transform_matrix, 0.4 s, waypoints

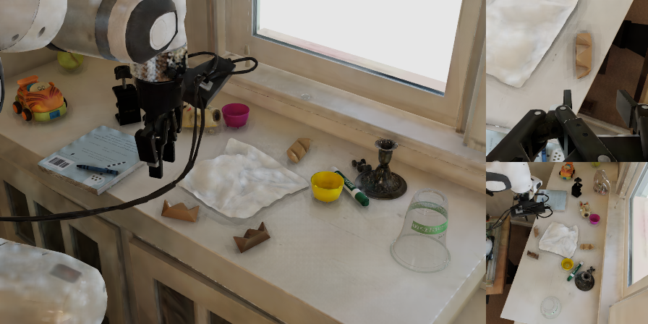R 380 3 104, -1 2 -100, -99 -11 1, 50. Camera -409 -484 696, 77 33 -54, 40 -92 0
matrix: 0.115 -0.993 -0.011 0.380 -0.993 -0.115 0.020 0.003 -0.021 0.009 -1.000 0.104; gripper: 0.050

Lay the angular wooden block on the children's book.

matrix: 0.125 -0.992 0.005 0.381 -0.992 -0.125 -0.002 -0.015 0.002 -0.005 -1.000 0.101
